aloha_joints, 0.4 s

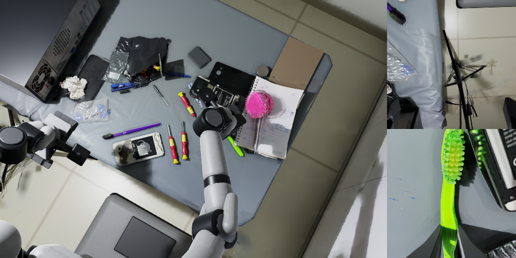R joints -40 3 -48 -57 -23 59 -59, 526 -77 15, 1 0 -100, 89 -45 1, 13. L joints -68 98 -88 -142 -6 31 -55, 241 269 192, -2 -1 -100, -100 2 2, 89. Camera 220 -161 1438, 18 11 -98, 49 -87 -1
[-1.179, 1.719, -1.544, -2.476, -0.098, 0.546, -0.968, 0.99, -0.701, 0.061, -0.844, -0.988, -0.403, 1.033, -1.022, 0.15]

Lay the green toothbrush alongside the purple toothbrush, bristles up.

[-1.179, 1.719, -1.544, -2.476, -0.098, 0.546, -0.968, 0.99, -0.712, 0.098, -0.878, -1.060, -0.372, 1.080, -1.042, 0.00]
